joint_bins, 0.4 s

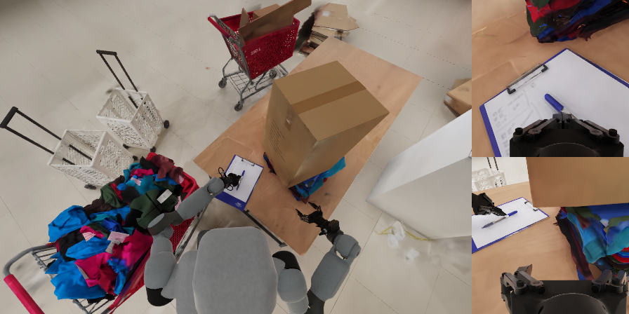R joints 83 -73 -87 116 5 -30 -79, 295 -443 154, 74 33 -59, 40 -92 -3, 89. L joints 23 -70 32 -79 -12 34 17, 555 -109 12, 46 -58 -67, -88 -40 -26, 1. Camera 61 -41 1284, 45 -3 -89, -6 -100 0

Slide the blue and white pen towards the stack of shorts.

128 128 128 128 128 128 128 255 127 128 136 124 125 127 126 4
